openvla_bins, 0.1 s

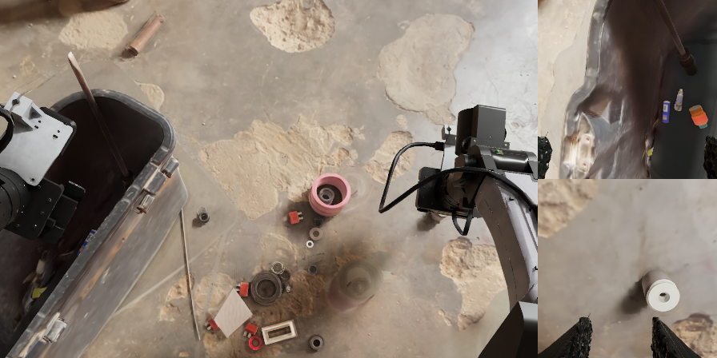R 284 37 825, 2 19 98, 98 17 -5, 39. L -287 -3 570, -18 -20 96, 85 47 25, 93. Camera 877, 0 -32 -95

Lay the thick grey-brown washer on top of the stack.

116 130 126 127 126 126 109 128 128 128 128 128 128 255
